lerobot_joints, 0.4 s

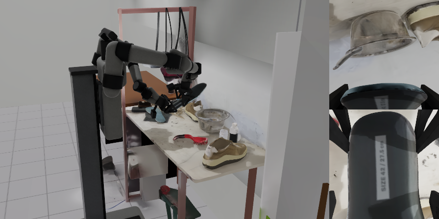R joints -79 18 -79 -72 -12 -45 -59, 419 51 215, -13 22 -97, 2 98 22, 89. L joints -71 44 -112 -126 -105 19 -79, 374 61 175, 84 10 -53, 2 98 22, 67. Camera -363 -1632 837, 35 87 -34, 93 -37 0
{"right_j1.pos": -79.0, "right_j2.pos": 18.3, "right_j3.pos": -79.2, "right_j4.pos": -72.4, "right_j5.pos": -11.6, "right_j6.pos": -44.8, "right_j7.pos": -59.4, "right_grip.pos": 99, "left_j1.pos": -70.6, "left_j2.pos": 43.7, "left_j3.pos": -112.0, "left_j4.pos": -125.7, "left_j5.pos": -105.1, "left_j6.pos": 18.6, "left_j7.pos": -78.8, "left_grip.pos": 75}

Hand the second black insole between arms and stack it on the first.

{"right_j1.pos": -83.3, "right_j2.pos": 20.7, "right_j3.pos": -78.0, "right_j4.pos": -73.0, "right_j5.pos": -6.3, "right_j6.pos": -47.8, "right_j7.pos": -63.2, "right_grip.pos": 100, "left_j1.pos": -70.6, "left_j2.pos": 43.7, "left_j3.pos": -112.0, "left_j4.pos": -125.7, "left_j5.pos": -105.1, "left_j6.pos": 18.6, "left_j7.pos": -78.8, "left_grip.pos": 30}
